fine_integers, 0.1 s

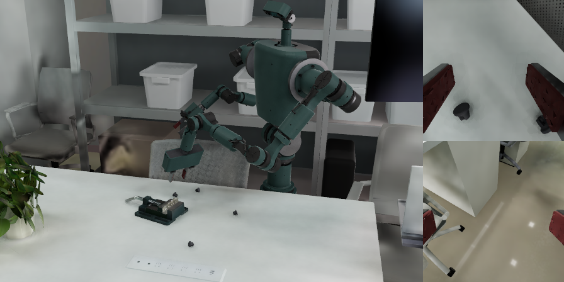R 322 -429 111, 78 -3 -63, -4 -100 -1, 86. L 456 3 62, 11 -41 -91, -97 -25 -1, 53. Camera 947 1738 870, -32 -88 -34, -94 34 0
32239,-42857,11098,28240,-664,13558,8600,45649,341,6200,22404,-17406,5062,5256

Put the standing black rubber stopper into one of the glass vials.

32239,-42857,11097,28242,-662,13548,8600,44807,1158,5919,22814,-16781,5569,2993
